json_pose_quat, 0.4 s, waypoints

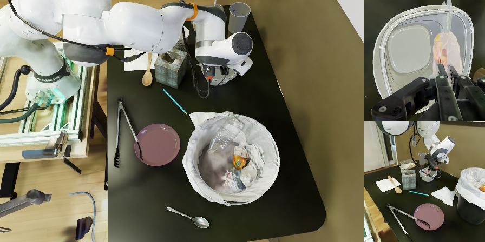R 676 65 114, -2 51 -86, -1 86 51, 9. Camera 464 -661 994, 2 45 -89, 100 -6 0
{"arm": {"position": [0.676, 0.065, 0.114], "rotation": [0.009, 0.007, -0.964, -0.266], "gripper": 0.009}}

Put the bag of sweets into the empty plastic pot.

{"arm": {"position": [0.676, 0.057, 0.110], "rotation": [0.003, 0.016, -0.965, -0.260], "gripper": 0.000}}
